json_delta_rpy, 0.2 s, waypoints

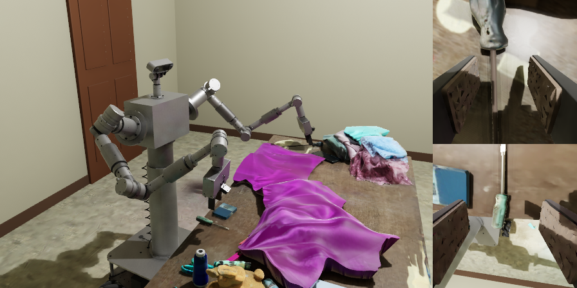R 570 -338 127, -16 16 -98, 11 -98 -17, 54. L 587 774 37, 29 19 -94, 56 -83 1, 38. Base. Camera 1256 -1458 846, -49 80 -34, 85 52 0

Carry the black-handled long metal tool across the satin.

{"right": {"rotation": {"roll": 0.0, "pitch": -0.1, "yaw": 0.0}}, "left": {"position": {"x": 0.2, "y": 0.0, "z": -5.0}, "rotation": {"roll": 0.0, "pitch": 0.1, "yaw": 0.0}}}
